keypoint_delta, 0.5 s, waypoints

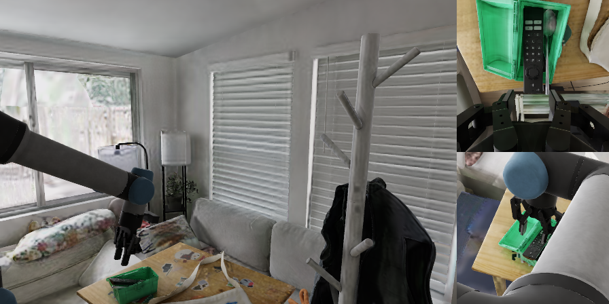R -349 488 921, -21 96 -20, 70 0 -72, 47. Camera 632, 0 14 99, 100 -1 0

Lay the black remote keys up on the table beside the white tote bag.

R500570495477487479478488479
